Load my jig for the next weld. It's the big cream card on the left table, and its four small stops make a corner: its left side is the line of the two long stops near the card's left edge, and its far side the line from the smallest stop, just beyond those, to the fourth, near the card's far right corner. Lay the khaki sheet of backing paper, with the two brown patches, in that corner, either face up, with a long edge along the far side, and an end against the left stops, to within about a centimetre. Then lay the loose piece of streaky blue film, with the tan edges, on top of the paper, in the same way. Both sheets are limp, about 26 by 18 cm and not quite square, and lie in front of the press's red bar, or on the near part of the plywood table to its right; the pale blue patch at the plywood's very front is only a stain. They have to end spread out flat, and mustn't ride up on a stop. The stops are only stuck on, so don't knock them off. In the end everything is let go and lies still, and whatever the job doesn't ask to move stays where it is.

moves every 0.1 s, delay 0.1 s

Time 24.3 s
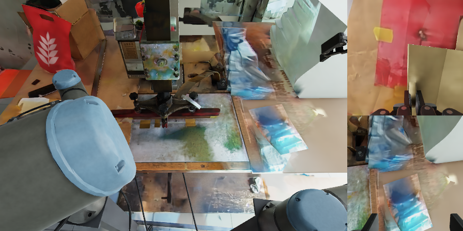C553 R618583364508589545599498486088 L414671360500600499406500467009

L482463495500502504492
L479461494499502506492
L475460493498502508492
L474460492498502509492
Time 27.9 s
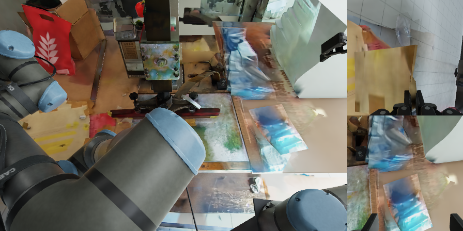C553 R618583364508589545599498486088 L348610338427566485435425487009

hold
hold
hold
hold
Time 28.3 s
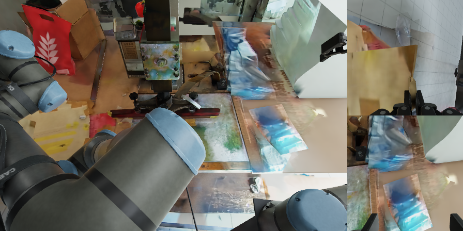C553 R618583364508589545599498486088 L348610338427566485435425487009

hold
hold
hold
hold
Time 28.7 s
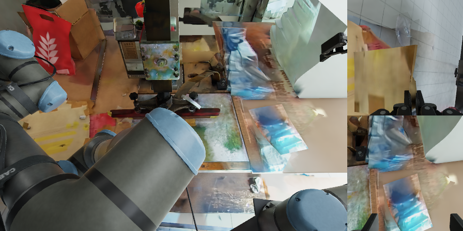C553 R618583364508589545599498486088 L348610338427566485435425487009

hold
hold
hold
hold
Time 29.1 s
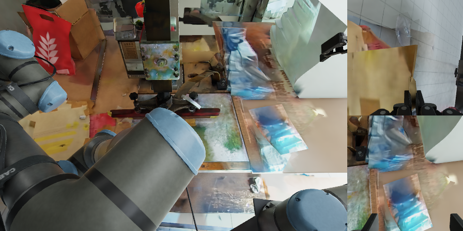C553 R618583364508589545599498486088 L348610338427566485435425487009

hold
hold
hold
hold
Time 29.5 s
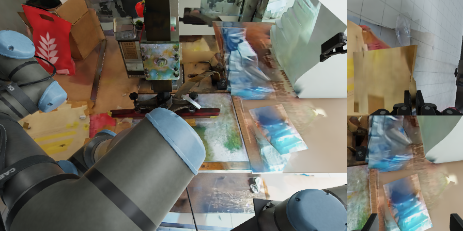C553 R618583364508589545599498486088 L348610338427566485435425487009

hold
hold
hold
hold
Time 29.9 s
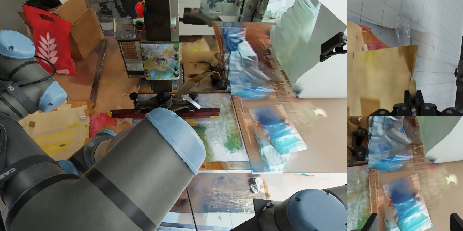C553 R618583364508589545599498486088 L348610338427566485435425487009

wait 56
L501501500
L502501500
L505503500
L507504501
L510506502501500499492
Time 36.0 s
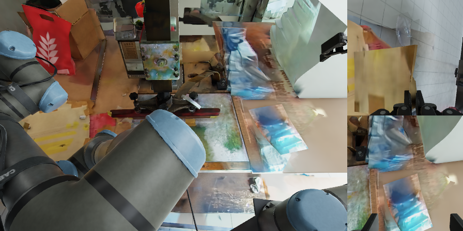C553 R618583364508589545599498486088 L349611338427566485435425487009

L513506503501500498492
L517508503501500496492
L520508504501500495492
L523508504501500494492
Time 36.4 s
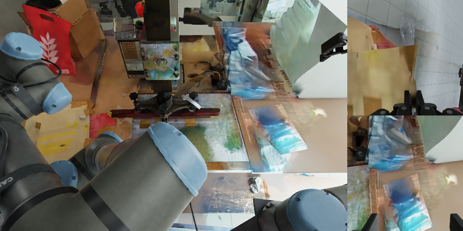C553 R618583364508589545599498486088 L355614339430570486432428487009

L525508505501500494492
L527508506502500493492
L527507506502500492492
L528507506503500491492
